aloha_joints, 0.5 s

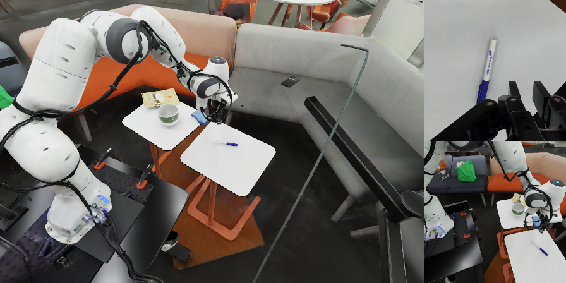R joints -14 47 -9 -101 9 149 36, 613 -250 138, 2 -3 -100, 90 43 1, 21. Camera -149 -540 939, 59 26 -76, 40 -92 0
[-0.243, 0.815, -0.149, -1.758, 0.153, 2.606, 0.636, 0.24]

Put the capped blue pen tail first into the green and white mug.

[-0.465, 1.151, -0.093, -1.295, 0.259, 2.321, 0.606, 0.51]
